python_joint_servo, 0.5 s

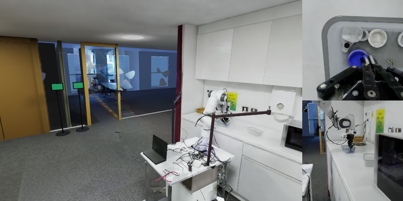R joints -20 14 34 -124 -10 136 10, 542 130 18, 0 0 -100, -18 98 0, 4. Camera -1462 -1264 862, 47 85 -22, 87 -49 0
arm.servo_j([-0.357, 0.253, 0.602, -2.159, -0.169, 2.368, 0.171])
arm.gripper.move(0.004)

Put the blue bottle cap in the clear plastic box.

arm.servo_j([-0.402, 0.092, 0.616, -2.102, -0.032, 2.177, 0.044])
arm.gripper.move(0.000)
